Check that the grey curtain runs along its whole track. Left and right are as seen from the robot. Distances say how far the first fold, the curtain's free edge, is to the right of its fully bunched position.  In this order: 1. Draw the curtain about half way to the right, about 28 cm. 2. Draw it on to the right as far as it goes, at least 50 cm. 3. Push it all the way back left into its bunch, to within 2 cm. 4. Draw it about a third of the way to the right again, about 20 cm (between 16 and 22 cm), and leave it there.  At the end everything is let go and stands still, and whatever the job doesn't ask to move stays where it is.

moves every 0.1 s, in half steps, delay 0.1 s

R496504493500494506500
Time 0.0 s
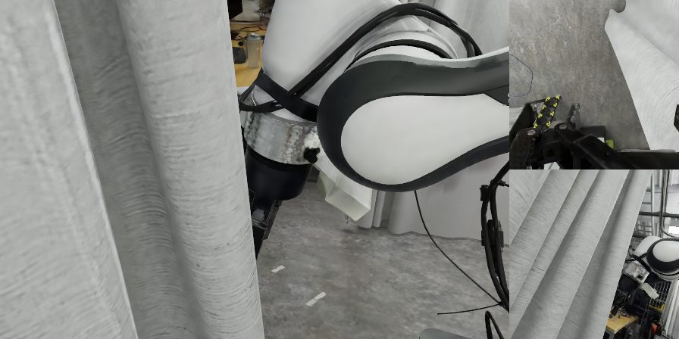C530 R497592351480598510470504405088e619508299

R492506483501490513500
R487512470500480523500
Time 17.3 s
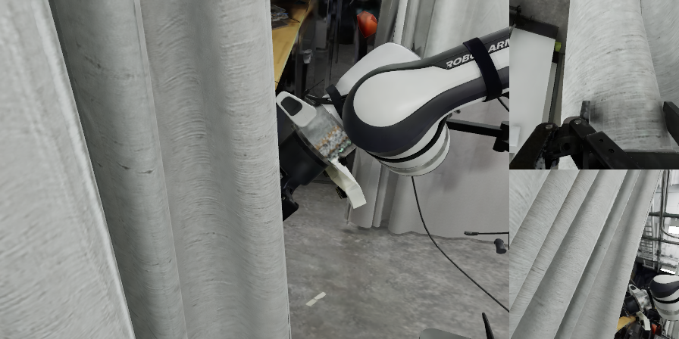C530 R489599377430571489518503402070e632518336

R470504398
R469504395
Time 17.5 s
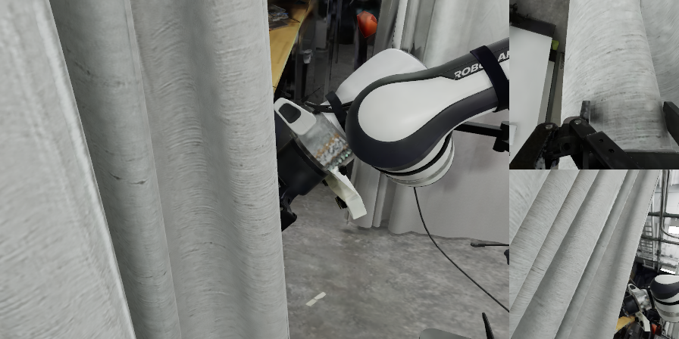C530 R487599370430570489518502402070e633518335

R469504393
R467504384
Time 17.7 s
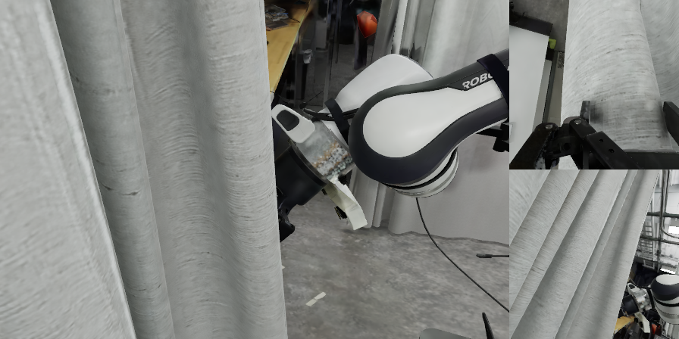C530 R486600363430570489518502402070e633517333

R472504406
R472504406
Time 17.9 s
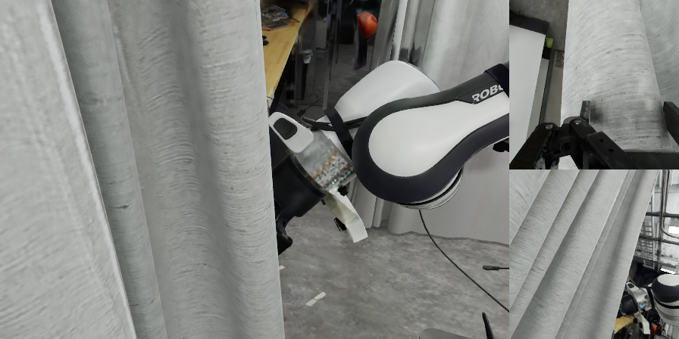C530 R485599358429570488518502402070e632517333

R473504404
R470504398
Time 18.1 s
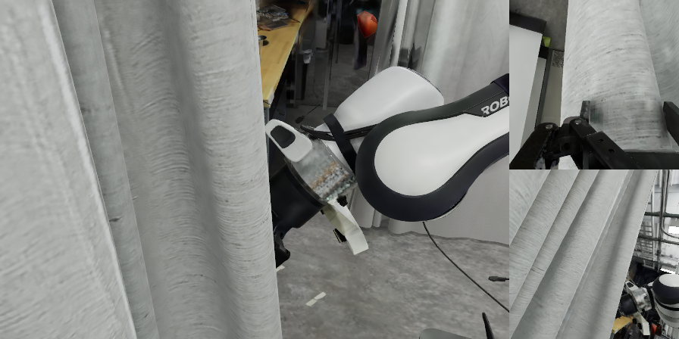C530 R483599352429570488518502402070e632516332

R474504413
R475504419
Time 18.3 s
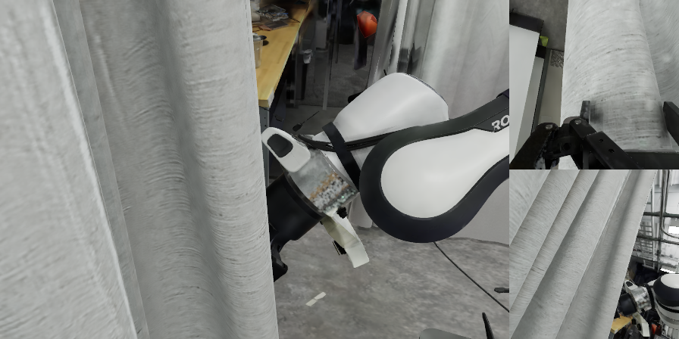C530 R482599344429570488518502402070e630515330

R478504431
R479504435
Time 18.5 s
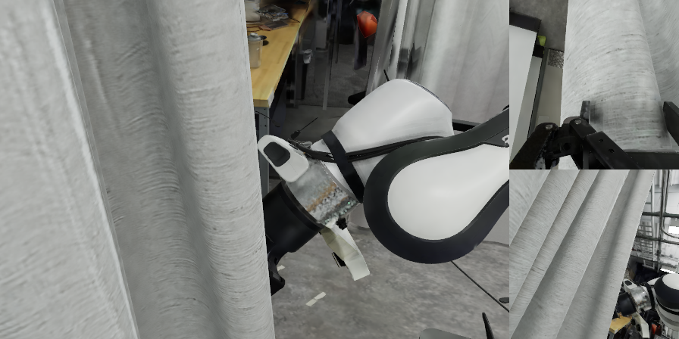C530 R481599341430570488518502402070e630515329

R480504441
R482504448
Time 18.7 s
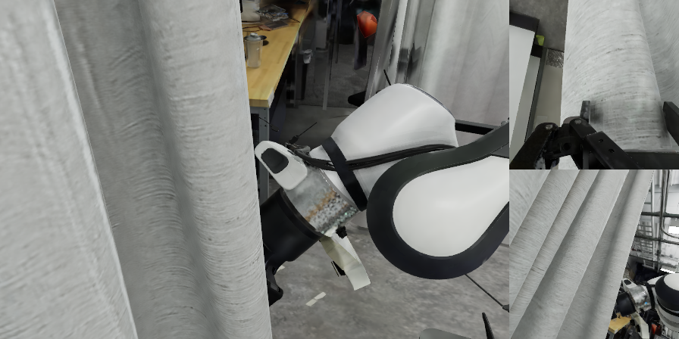C530 R480599338430570488518502402070e629514329

R484504459
R486504466
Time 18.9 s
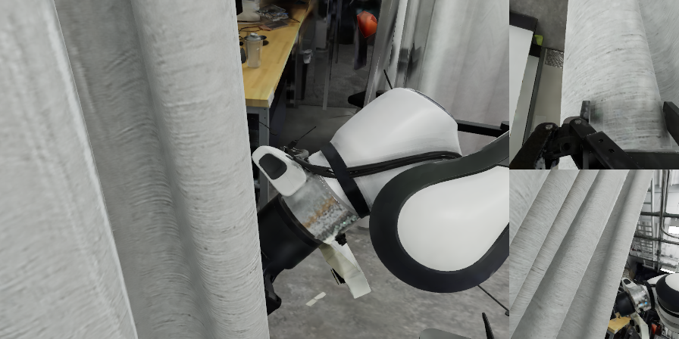C530 R480599335430570488518502402070e628514328

R486504467
R486504467
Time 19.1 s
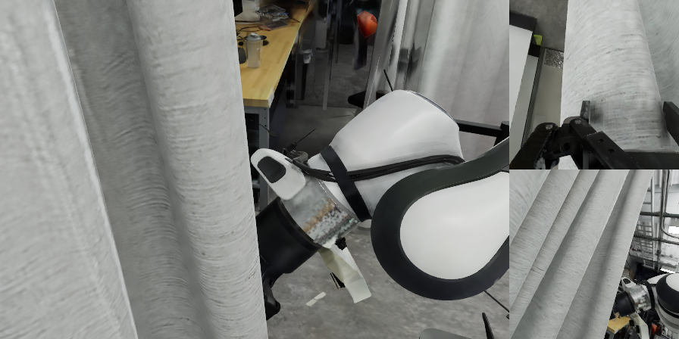C530 R479599333430570488518502402070e628513328

R486504466
R485504463
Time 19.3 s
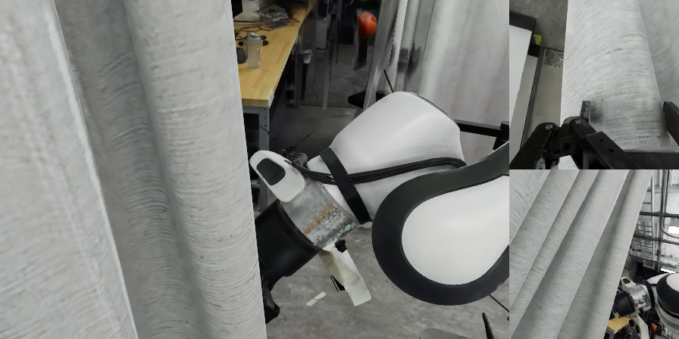C530 R479599332430570488519502402070e627513327

R487504470
R487504476
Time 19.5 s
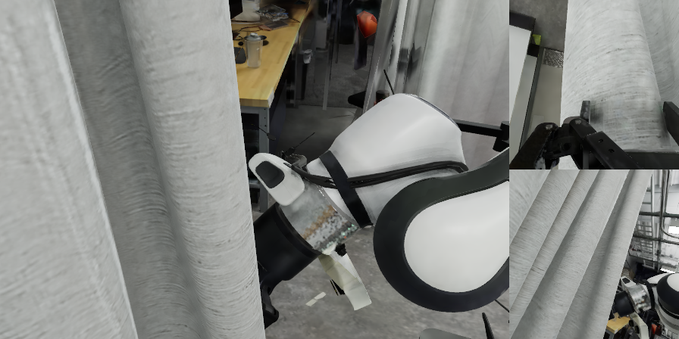C530 R479599330430570488519502402070e627513327

R488504481
R490504483
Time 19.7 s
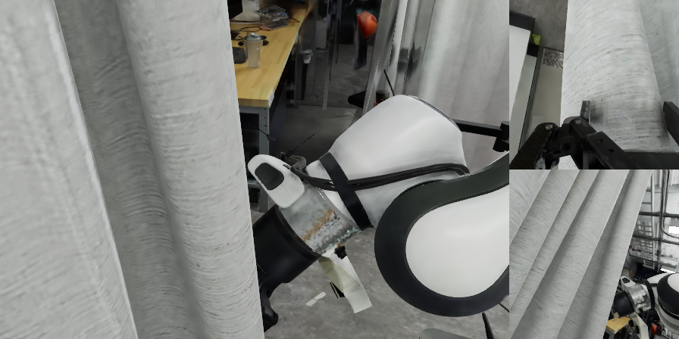C530 R479599330430570488519502402070e627513327

R490504483
R490504483
R490504483
R490504483
R490504483
R493504502
R499504522
R503504552
R511504581
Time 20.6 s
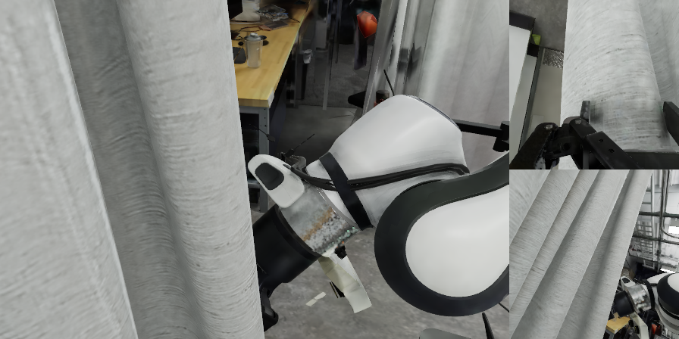C530 R479599331430570488518501402070e627513327

R512504583
R513504594
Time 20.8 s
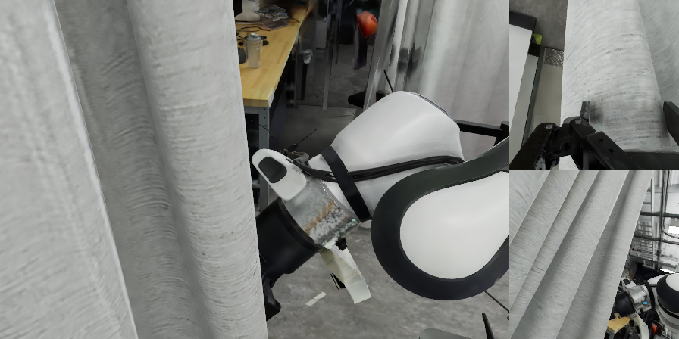C530 R480599335429569488518501402070e628514329

R515502597
R515502605
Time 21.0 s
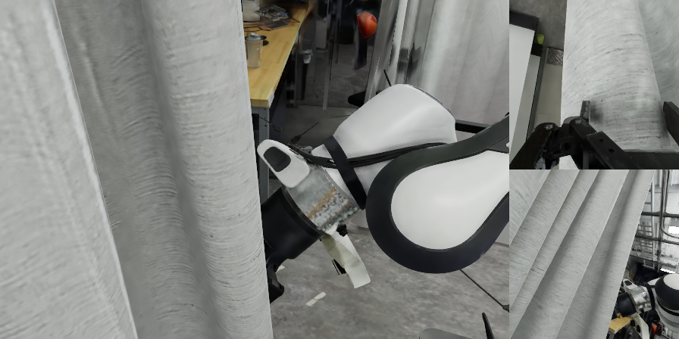C530 R481600341429569487518501402070e630515330

R511502581501504494490
R510502583501504494490
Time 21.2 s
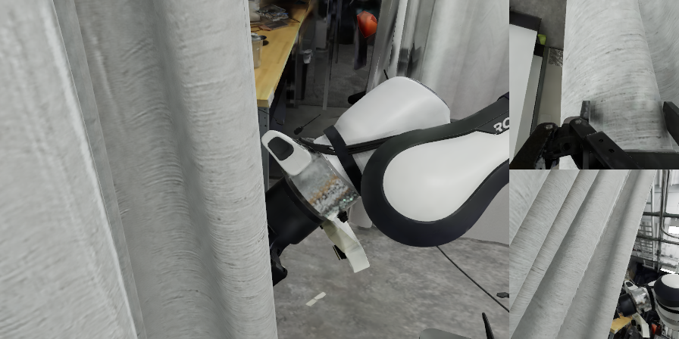C530 R483600349429569487518500402070e632516332

R511502587501502494490
R514502600
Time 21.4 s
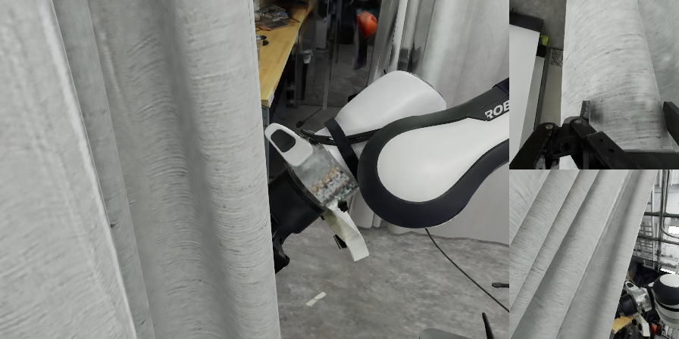C530 R484600352429569487518500402070e632517333

R510502583
R510502583
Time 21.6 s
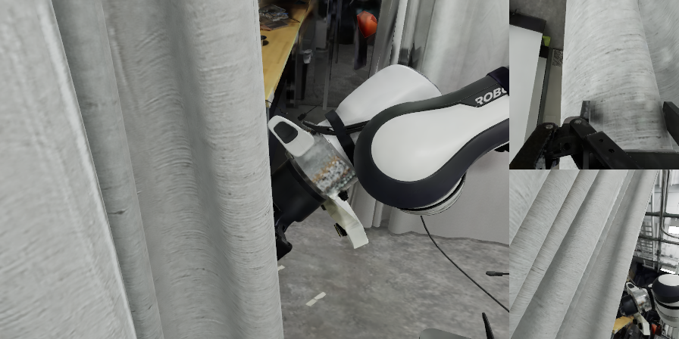C530 R485600359429569487518500402070e633517334

R510502585
R509502579
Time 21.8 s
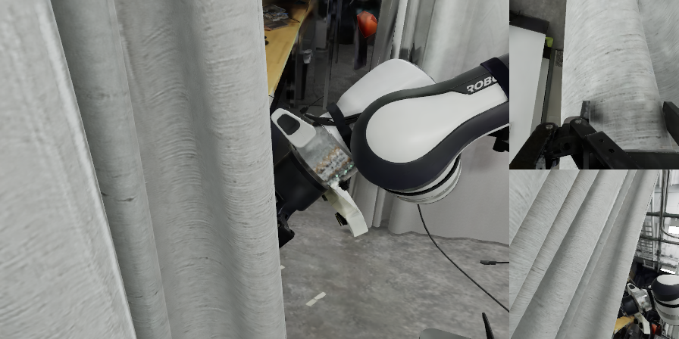C530 R486600364429569488517500402070e633518334

R509502579
R508502574
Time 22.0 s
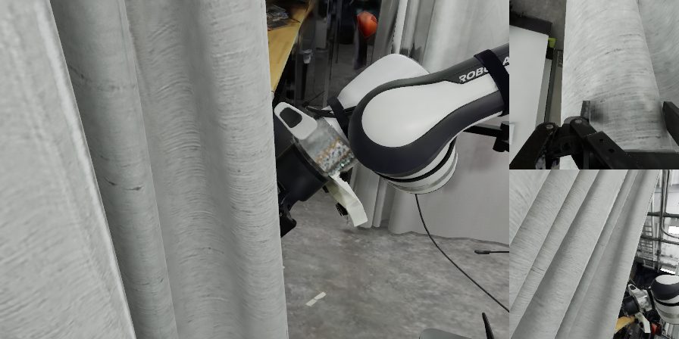C530 R488600370429569488517500401070e634518335

R504502557
R500502541
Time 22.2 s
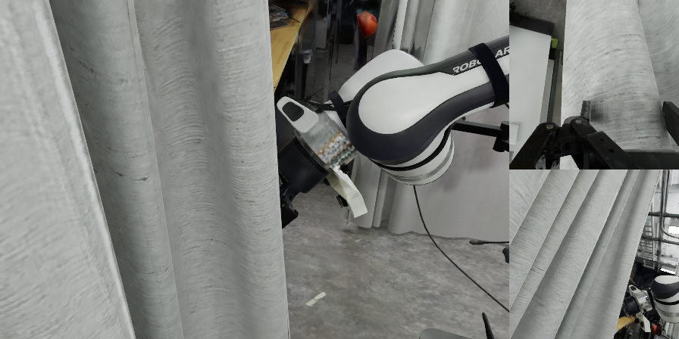C530 R489600375429569488517500401070e634519336

R496502524
R495502513
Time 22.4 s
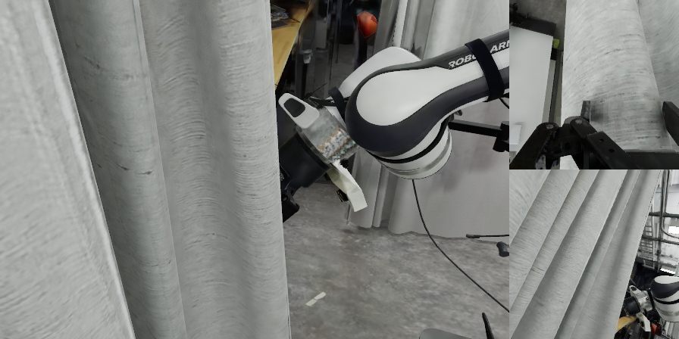C530 R489600378429569488517500401070e634519337

R496502507501500494520
R499502506501500494520
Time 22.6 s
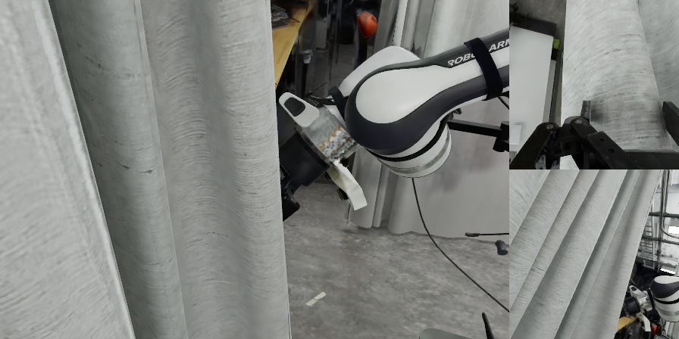C530 R489600378429569488517500401069e634519337

R507502506501500496520
R517500504501500496512
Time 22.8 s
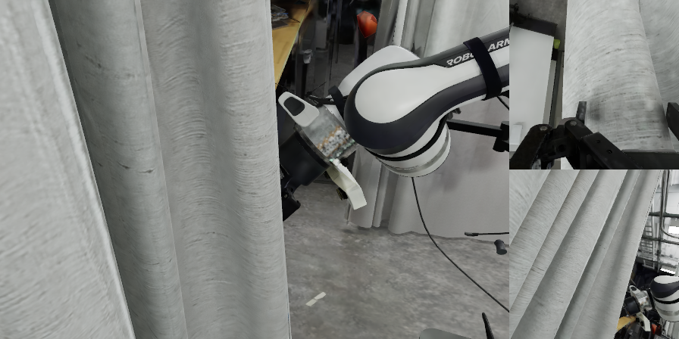C530 R489600379429569488517500401081e633519337

R537498499
R558494498
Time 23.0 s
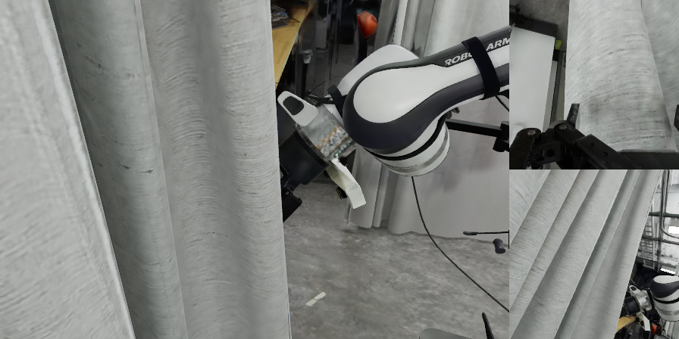C530 R489600380429570489516501401089e633519337

R570490493
R572486483
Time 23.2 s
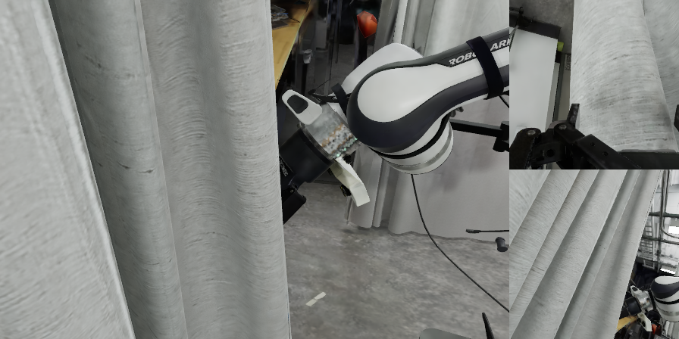C530 R492600381430570490516502401089e635519335

R566486477
R556486475
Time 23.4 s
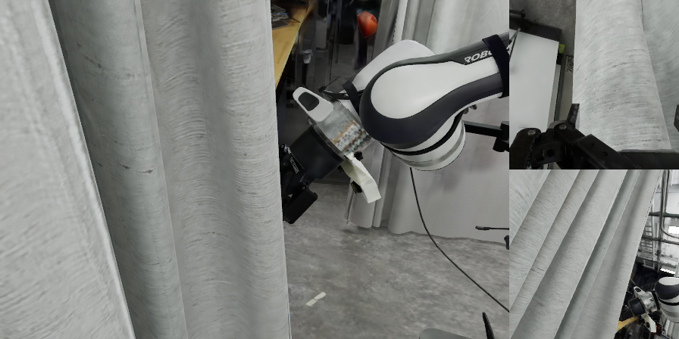C530 R496599382430571490515502401089e638520333

R541490475
R535490476
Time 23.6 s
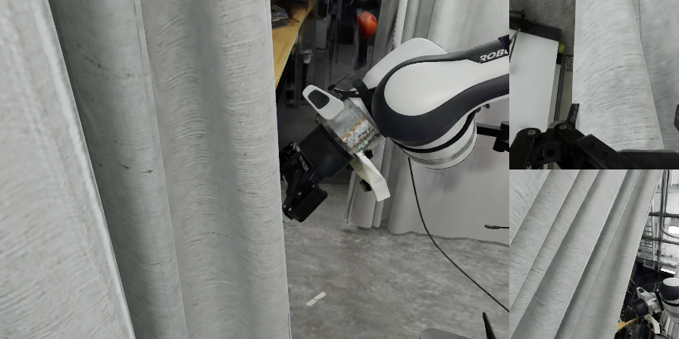C530 R499598382429570490515502401089e641521332

R533492475
R534492478
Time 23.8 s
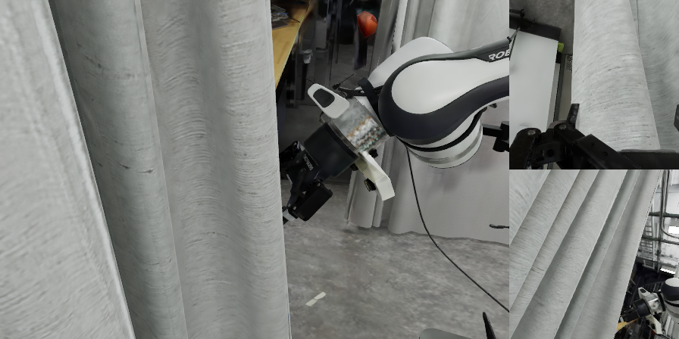C530 R501597382429570490516501401089e643521331

R536492478
R536492478
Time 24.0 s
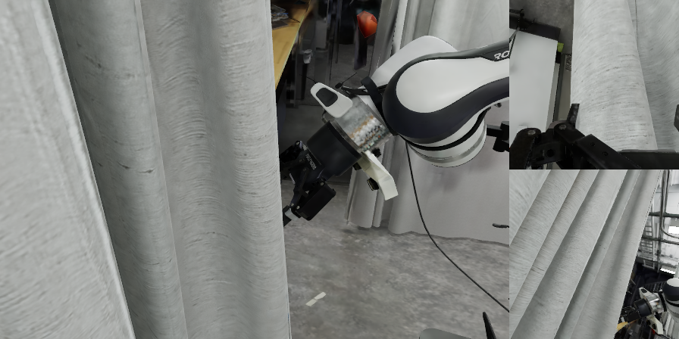C530 R502597382429570490516501401089e644522330

R534492480
R528494478
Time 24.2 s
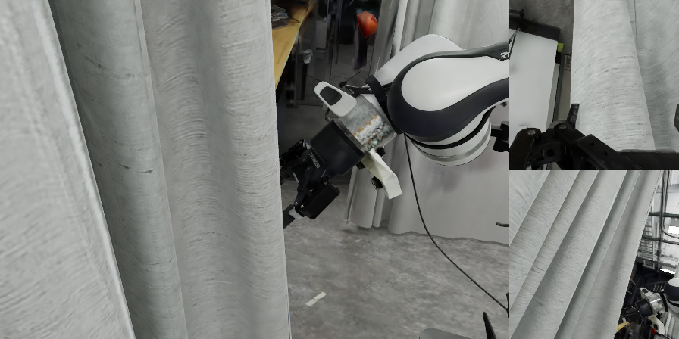C530 R503597382429570490516501401089e645522329

R524496479
R520498478
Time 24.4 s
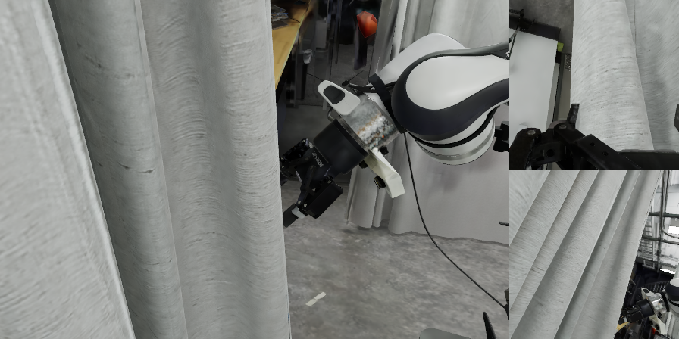C530 R504596382429570489516501401089e646523328

R517498480
R517498480
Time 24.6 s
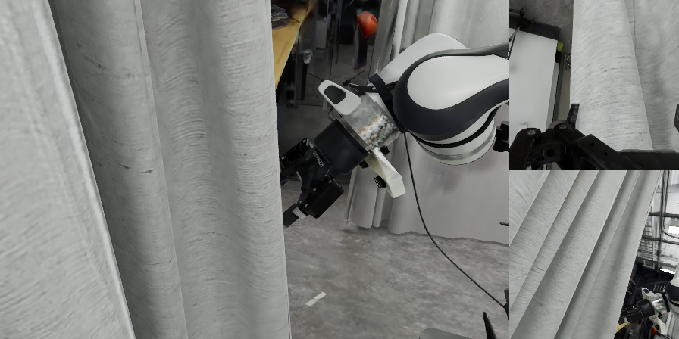C530 R504596381429570489516501401089e646523328

R517498484
R511498488
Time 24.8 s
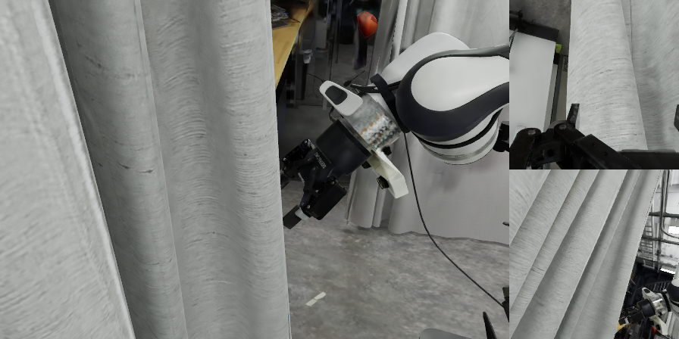C530 R505596380430570489517501401089e647523327

R506498493
hold
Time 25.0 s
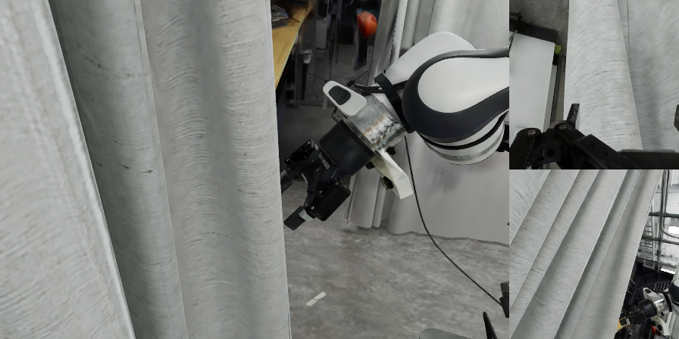C530 R506596379430570489517501401089e649524326

hold
hold
